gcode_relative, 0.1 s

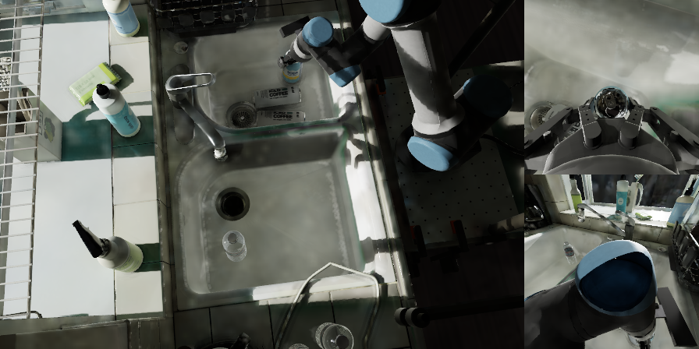R 394 -347 102, 12 -32 -94, -94 -34 0, 62. Camera 596 414 1309, -4 -30 -95, -99 13 0

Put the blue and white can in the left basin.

G91 G1 X0.1 Y0.0 Z18.5 A0.0 B0.0 C0.0 S62.0
